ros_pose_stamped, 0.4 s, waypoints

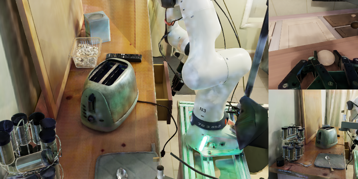R 111 -434 -184, 39 24 -89, -7 97 23, 43. Camera 213 959 874, 6 -80 -60, -100 -7 0
pose: {position: {x: 0.1110, y: -0.4343, z: -0.1838}, orientation: {x: -0.012, y: 0.971, z: 0.122, w: 0.203}}
gripper: {position: 0.0431}

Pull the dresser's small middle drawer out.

pose: {position: {x: 0.0893, y: -0.4366, z: -0.1816}, orientation: {x: -0.014, y: 0.975, z: 0.123, w: 0.186}}
gripper: {position: 0.0031}
